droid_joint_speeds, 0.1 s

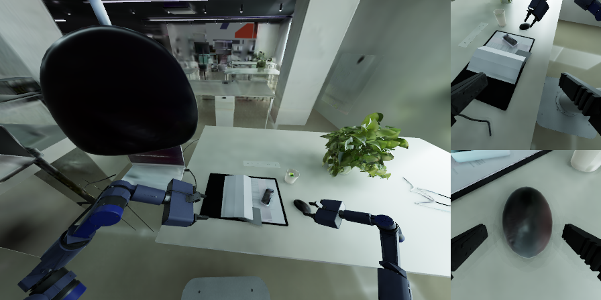R joints -82 77 131 -99 60 89 -75, 517 -488 29, 53 47 -71, 66 -75 0, 82. L joints 33 76 -44 -116 -57 79 9, 425 81 263, 15 -73 -67, -98 -20 0, 82. Base. Camera 175 1 754, 78 -2 -63, -2 -100 0

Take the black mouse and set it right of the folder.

[-0.11, -0.12, 0.28, -0.32, 0.22, 0.35, 0.21, 0.00, 0.00, 0.00, 0.00, 0.00, 0.00, 0.00, 0.00, 0.00, 0.000, 0.000, 0.00]
